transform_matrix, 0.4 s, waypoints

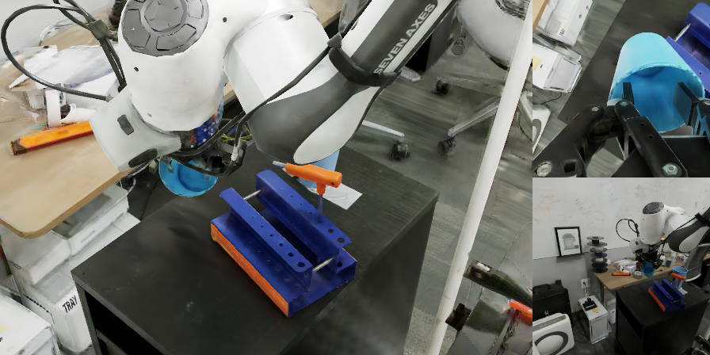R 554 108 193, 34 -37 -86, -88 -45 -15, 43. Camera 87 566 735, 46 -60 -65, -80 -60 0
matrix: 0.335 -0.878 0.342 0.554 -0.810 -0.453 -0.371 0.108 0.481 -0.153 -0.863 0.193; gripper: 0.043

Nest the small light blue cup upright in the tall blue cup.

matrix: 0.322 -0.918 0.232 0.542 -0.904 -0.371 -0.211 0.040 0.280 -0.142 -0.949 0.218; gripper: 0.066
